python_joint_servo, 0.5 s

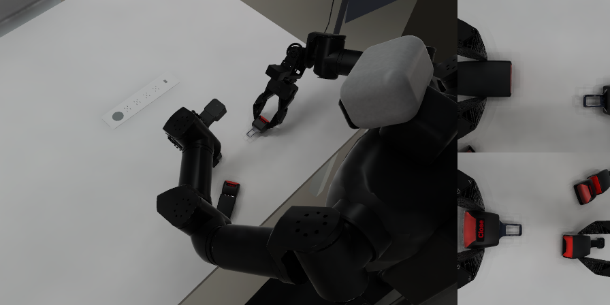R joints -39 -36 47 -62 -2 -1 69, 479 -181 28, 0 61 -79, 100 1 1, 50. L joints -55 18 -70 -67 -5 40 -61, 512 38 23, 0 -31 -95, -100 0 0, 49. Camera -40 489 1216, 37 -37 -85, -70 -71 0
right.servo_j([-0.674, -0.636, 0.814, -1.082, -0.031, -0.019, 1.199])
right.gripper.move(0.050)
left.servo_j([-0.957, 0.319, -1.224, -1.169, -0.087, 0.693, -1.068])
left.gripper.move(0.049)

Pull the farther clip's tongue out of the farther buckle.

right.servo_j([-0.664, -0.643, 0.812, -1.046, -0.031, -0.059, 1.194])
right.gripper.move(0.010)
left.servo_j([-0.977, 0.324, -1.259, -1.171, -0.044, 0.694, -1.046])
left.gripper.move(0.004)
